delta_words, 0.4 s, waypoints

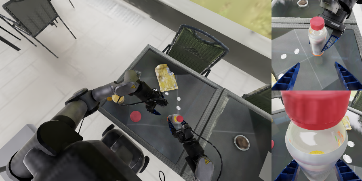R 259 768 34, -32 45 83, 94 0 35, 58. L 162 669 93, 68 61 -41, -52 1 -85, 73. Camera 889, 0 95 30, 100 0 0

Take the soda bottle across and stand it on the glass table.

R right 151 up 3 near 60 cw 25 close 41 L left 80 down 3 away 105 ccw 16 tipleft 1 close 3
